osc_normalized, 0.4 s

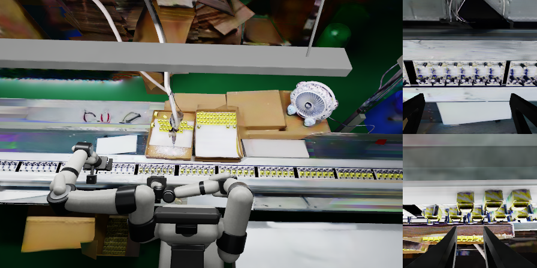R 299 193 16, 62 3 -78, -2 100 2, 28. L 308 479 119, 0 1 -100, -1 100 1, 89. Camera -111 -29 1288, 48 -1 -88, 2 -100 2

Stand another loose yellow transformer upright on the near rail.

[0.357, -0.435, 0.152, 0.015, 0.242, -0.115, 0.37, 0.000, 0.000, 0.000, 0.000, 0.000, 0.000, -0.98]
